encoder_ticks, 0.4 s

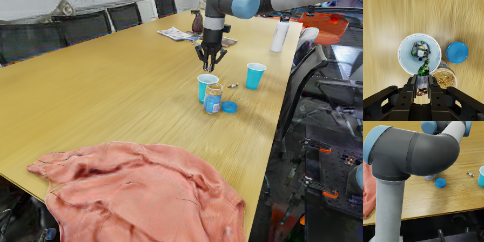R joints -198 -65 83 -108 -90 62, 662 -70 186, 0 0 -100, -99 -17 0, 16. Camera 253 687 536, 46 -66 -60, -80 -60 4
-201,1310,2991,822,1025,2758,16

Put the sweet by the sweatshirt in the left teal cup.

-225,1352,2989,780,1025,2736,0
